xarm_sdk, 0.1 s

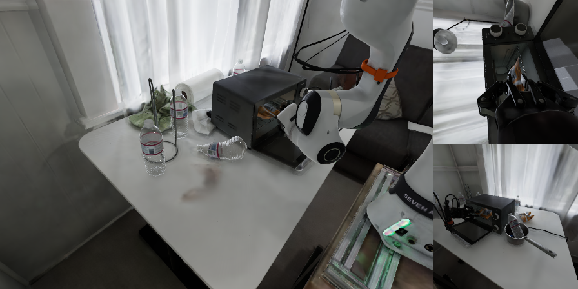R 454 -110 124, 75 -61 -26, -19 17 -97, 33. Camera 135 572 530, 52 -57 -63, -69 -72 7
arm.set_servo_cartesian([454.1, -109.9, 124.1, -104.8, 0.3, -129.5])
arm.set_gripper_position(316)

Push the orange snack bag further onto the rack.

arm.set_servo_cartesian([470.7, -110.0, 113.2, -105.3, -0.2, -127.5])
arm.set_gripper_position(311)
